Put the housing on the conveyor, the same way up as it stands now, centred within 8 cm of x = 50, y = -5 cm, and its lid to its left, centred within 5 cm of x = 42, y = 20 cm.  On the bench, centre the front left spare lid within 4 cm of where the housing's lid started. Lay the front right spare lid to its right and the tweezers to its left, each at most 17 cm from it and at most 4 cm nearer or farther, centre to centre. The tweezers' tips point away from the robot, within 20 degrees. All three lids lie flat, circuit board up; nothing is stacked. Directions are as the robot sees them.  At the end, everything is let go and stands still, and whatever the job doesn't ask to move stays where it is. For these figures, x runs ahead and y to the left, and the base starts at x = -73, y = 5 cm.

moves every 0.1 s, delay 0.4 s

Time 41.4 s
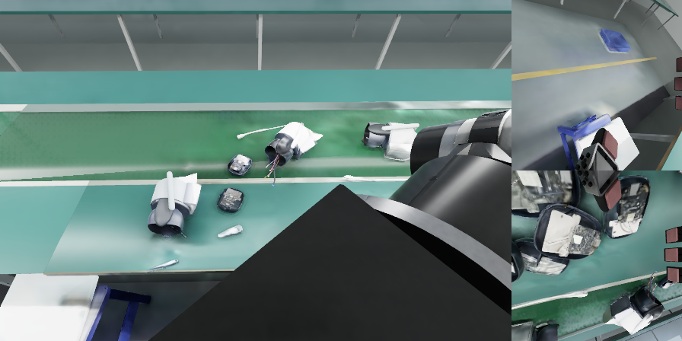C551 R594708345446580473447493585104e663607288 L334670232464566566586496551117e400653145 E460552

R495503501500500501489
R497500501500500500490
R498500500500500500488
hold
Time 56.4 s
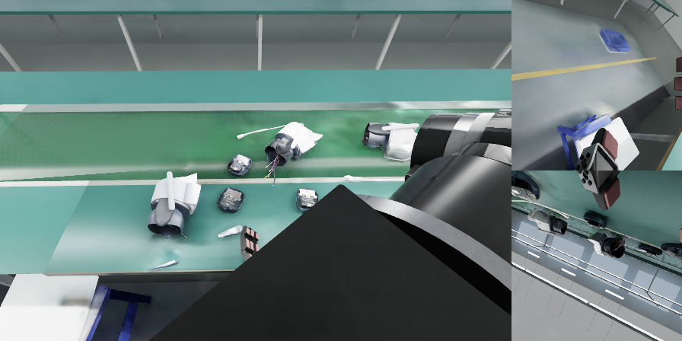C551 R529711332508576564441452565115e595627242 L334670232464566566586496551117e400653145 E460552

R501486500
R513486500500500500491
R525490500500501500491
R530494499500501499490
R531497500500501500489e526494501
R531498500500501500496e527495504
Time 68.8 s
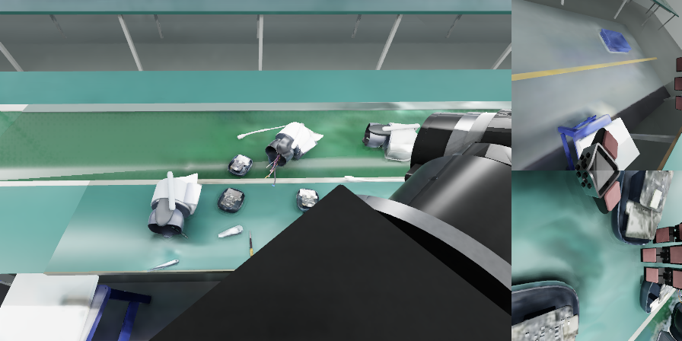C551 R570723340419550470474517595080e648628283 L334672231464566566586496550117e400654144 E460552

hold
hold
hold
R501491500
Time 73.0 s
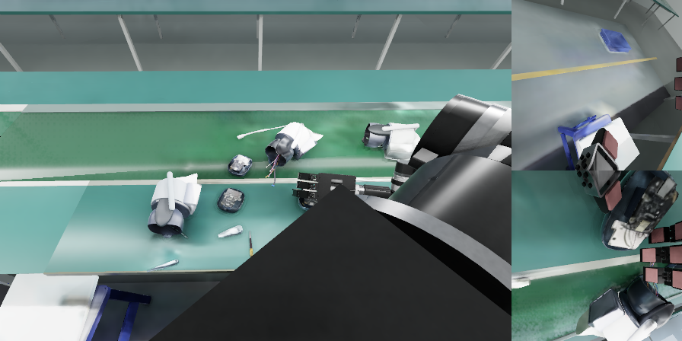C551 R565716386444578472445491583078e648630318 L334672231464566566586496550117e400654144 E460552

R501498500
hold
hold
R496500494
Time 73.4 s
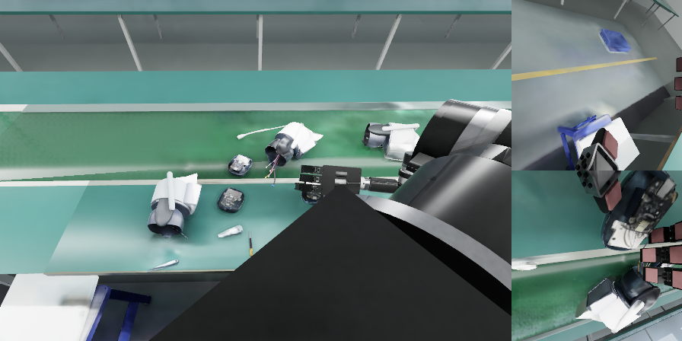C551 R566706386444578472445491583078e655623317 L334672231464566566586496550117e400654144 E460552

R492500488
R483500474500502500500
R475500463500504500500
R470500454500504501500
R468500451500503501500
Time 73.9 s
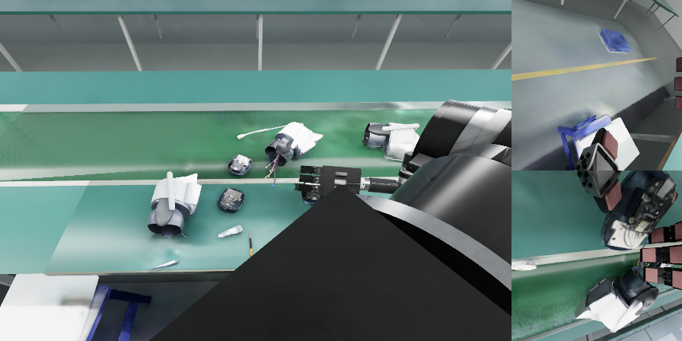C551 R565705385445578472445491583078e655622315 L334672231464566566586496550117e400654144 E460552

R467500449499503500500
R467500450499504500500
R466499450499504500500
R466499450499504501500
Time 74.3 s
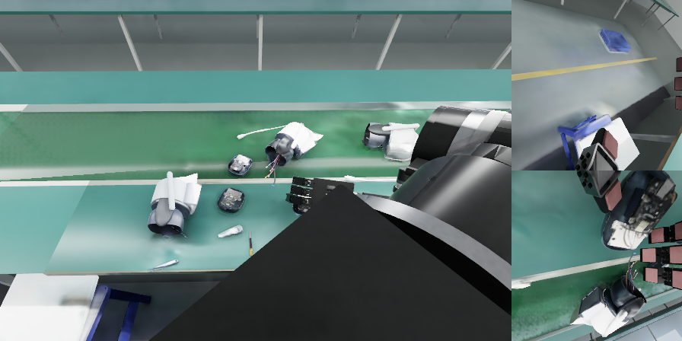C551 R554705369443579476449490586078e655624304 L334672231464566566586496550117e400654144 E460552

R470507455500504501500
R474516460499503500500
R485526477
R495532494
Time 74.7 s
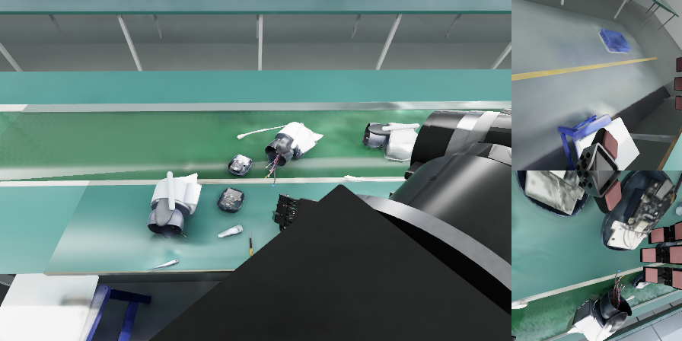C551 R539705348442579479454490588078e650627290 L334672231464566566586496550117e400654144 E460552

R498526500
R499518500e486509496
R500508500
hold
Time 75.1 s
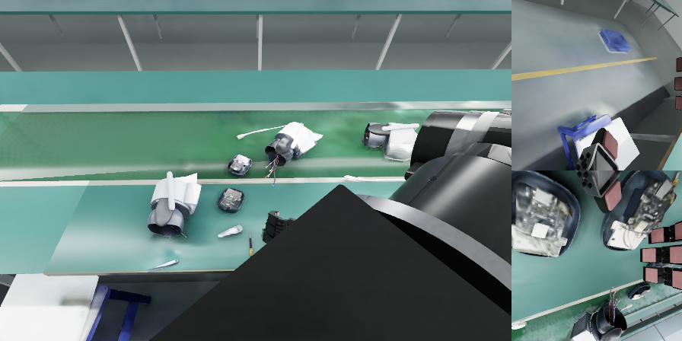C551 R530713338441579480456491590078e641631281 L334670232464566566586496551117e401653145 E460552

hold
hold
hold
R502500499500500500522
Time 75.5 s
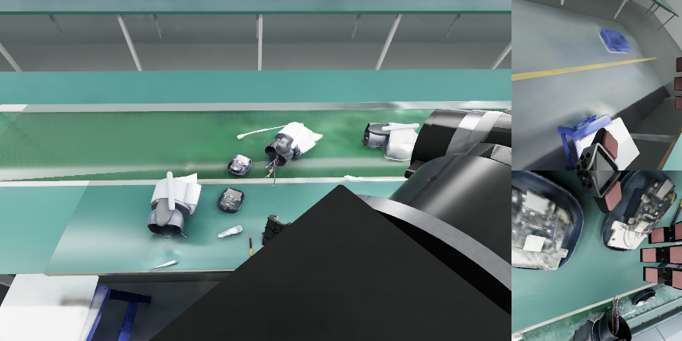C551 R530719338441578480457491590078e637634280 L334670232464566566586496551117e401653145 E460552

R505501498500500500522
R504501499500501500507
hold
hold
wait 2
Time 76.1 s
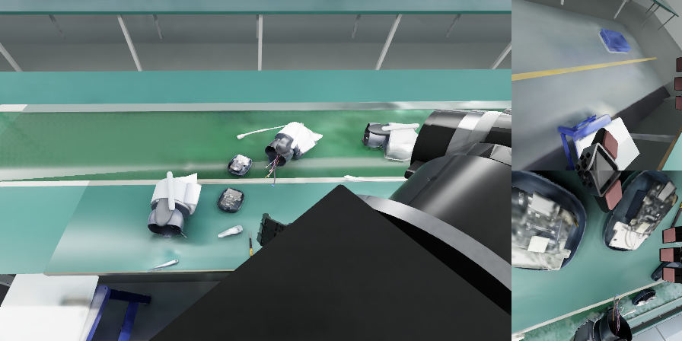C551 R531719337441578480457491590100e637634279 L334670232464566566586496551117e401653145 E460552

R500492500
R500485500
R501471498
R502459497
R516465482498501502500
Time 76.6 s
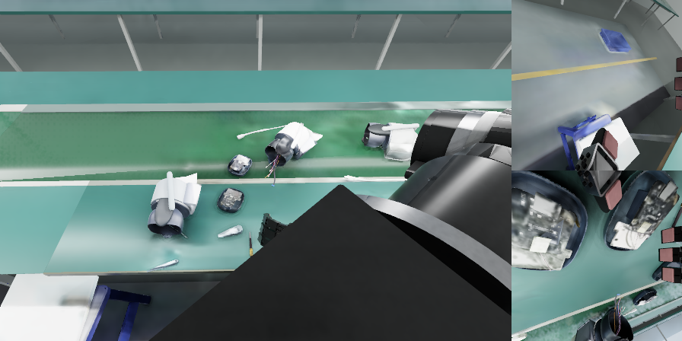C551 R531718337441578480457491590099e638633279 L334670232464566566586496551117e401653145 E460552

R529475467496502504500
R535484459494503505509
R537489457493503505509
R538491456493503504507
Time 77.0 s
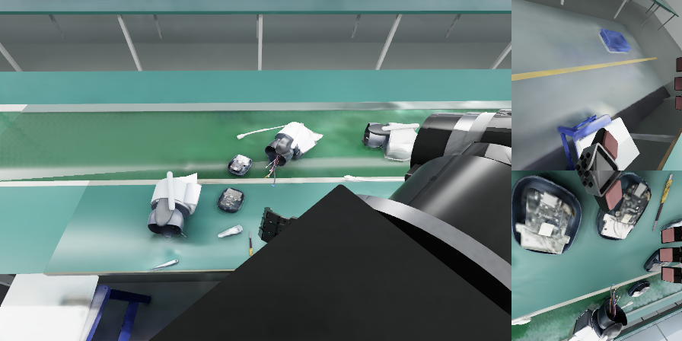C551 R533705336440578480458491590099e644626277 L334670232464566566586496551117e401653145 E460552

R537491456493503504500
R534491460494503504505
R531492464495503503500
R522495475496502502500
